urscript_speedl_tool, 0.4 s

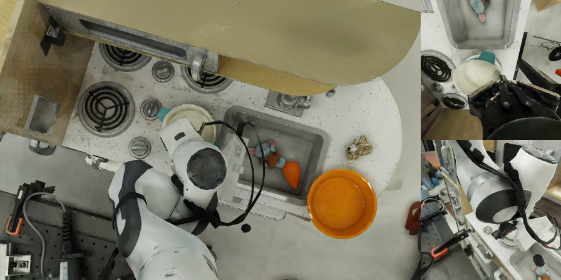R -64 1275 58, -16 98 9, -26 5 -96, 5. Camera 1335, 0 100 8, 100 0 0

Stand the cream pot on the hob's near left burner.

speedl(in_tool([-0.043, -0.003, -0.085, -0.03, -0.01, -0.12]), a=5)
rq_move(255)
